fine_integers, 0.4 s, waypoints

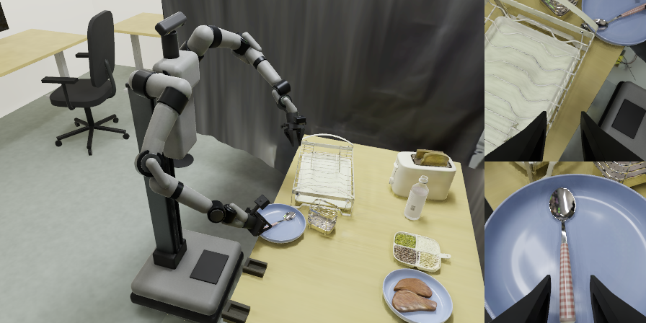R 465 -185 43, 52 63 -57, 77 -64 0, 35. L 501 164 211, 31 -55 -78, -87 -49 0, 29. Base. Camera 702 -1241 1076, -25 79 -56, 95 30 0
46523,-18498,4308,-22424,-10555,-11753,3468,50110,16433,21113,23192,-13467,8145,2924,0,0,0

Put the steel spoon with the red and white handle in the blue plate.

44270,-21313,11308,-22514,-10628,-11736,3576,50010,16391,21088,23212,-13483,8074,3030,0,0,-3
